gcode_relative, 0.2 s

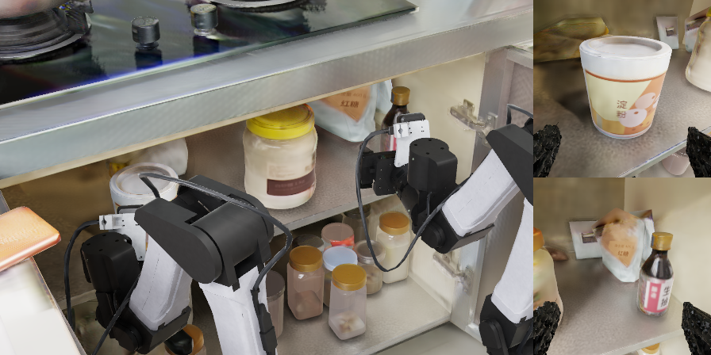R 386 -239 131, 95 -31 -1, -31 -95 1, 94. L 424 204 77, 88 -47 -12, -47 -88 2, 94. Camera -601 515 861, 75 -39 -54, -48 -88 -2

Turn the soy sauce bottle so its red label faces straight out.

T1 G91 G1 X-4.2 Y3.4 Z-1.4 A0.0 B0.2 C1.9 S93.9
T2 G91 G1 X0.0 Y0.0 Z0.0 A0.0 B0.0 C0.0 S94.0
